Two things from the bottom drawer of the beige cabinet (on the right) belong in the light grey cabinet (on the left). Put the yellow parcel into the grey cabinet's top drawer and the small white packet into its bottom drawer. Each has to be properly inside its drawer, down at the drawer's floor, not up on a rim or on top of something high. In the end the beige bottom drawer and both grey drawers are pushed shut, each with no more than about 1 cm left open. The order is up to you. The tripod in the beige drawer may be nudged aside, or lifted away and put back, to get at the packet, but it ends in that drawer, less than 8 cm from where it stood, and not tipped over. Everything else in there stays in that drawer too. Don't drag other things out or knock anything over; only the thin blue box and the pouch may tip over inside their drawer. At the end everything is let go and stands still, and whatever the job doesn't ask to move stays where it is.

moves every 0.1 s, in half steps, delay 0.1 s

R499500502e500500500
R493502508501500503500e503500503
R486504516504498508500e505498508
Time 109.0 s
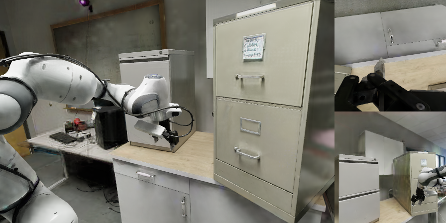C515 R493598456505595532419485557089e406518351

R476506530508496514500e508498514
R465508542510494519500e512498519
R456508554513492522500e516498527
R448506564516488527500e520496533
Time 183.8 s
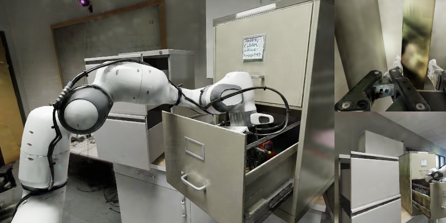C515 R566601395509597478456523587046e446528375

hold
R503500499499500502460
R503500499499500502460
R502500501499500502460
R502502501499500502465
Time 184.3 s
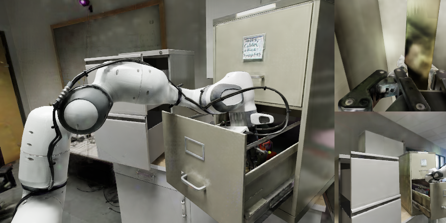C515 R566601395509597478456523587032e446528375

R501504496499500502471
R501504496499500502472
R501504496499500502472
R501504496
R501504496
R501504496
R501502496
R501494496
R501484496
R501466496
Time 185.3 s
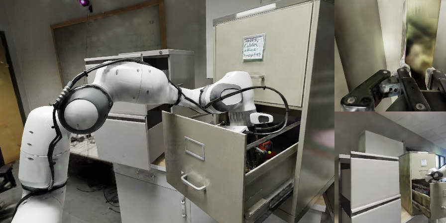C515 R566601395509597478456523587028e446528375

R500450496
R499428497
R499408502
R502418507503496497490
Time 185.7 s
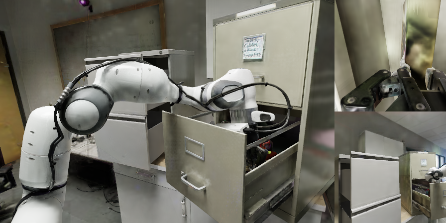C515 R565598393506597477457523587028e446528375

R501438509503496497490
R500458511503496497490
R500470511503494497490
R500472511503494497490
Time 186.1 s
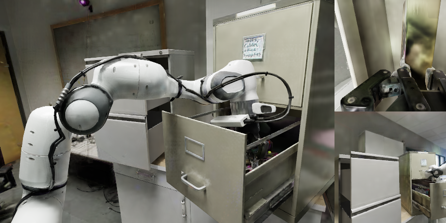C515 R565592393506597477458524587028e446528375

R500472511503494497490
R498474510503496497490
R497480509
R493488506
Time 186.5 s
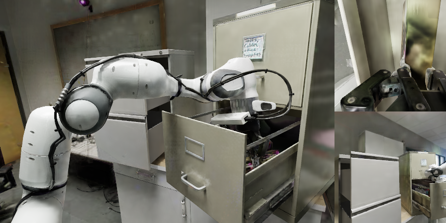C515 R566590394508597477456524587028e446528375

R493494502
R494498498
R496502499
R496504499
